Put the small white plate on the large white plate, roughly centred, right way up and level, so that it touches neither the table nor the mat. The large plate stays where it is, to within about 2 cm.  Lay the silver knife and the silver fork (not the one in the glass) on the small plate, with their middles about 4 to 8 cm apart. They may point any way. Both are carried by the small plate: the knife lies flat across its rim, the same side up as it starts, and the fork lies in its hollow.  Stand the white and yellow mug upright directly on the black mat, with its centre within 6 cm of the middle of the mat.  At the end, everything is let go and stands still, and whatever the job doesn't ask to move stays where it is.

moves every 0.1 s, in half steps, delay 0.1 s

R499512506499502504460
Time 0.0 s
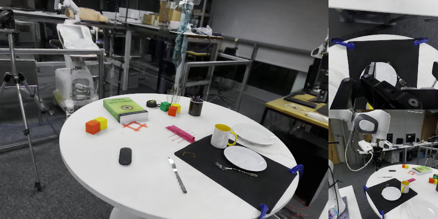C522 R646553431492596473431475432087e704468343

R499522514496506507460
R494554533493514519460
R491584551488522530460
R488622573484530541461
R488648588480536549470
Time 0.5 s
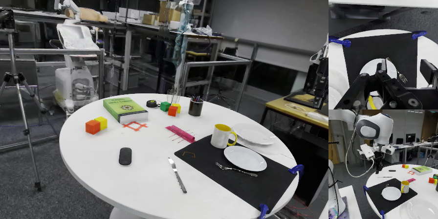C522 R645564438473591469429459443042e699466354

R487664600479538550479
R488672606479540550488
R488676613480540549500
R493680620481540545500
R491688619481538543500
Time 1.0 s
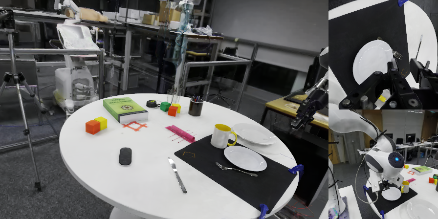C522 R641589452435570471437428470026e684467380

R487694610479534544500
R485686587484520531500
R480674563491508518500
R478626540496500509500
R473580526499498506500
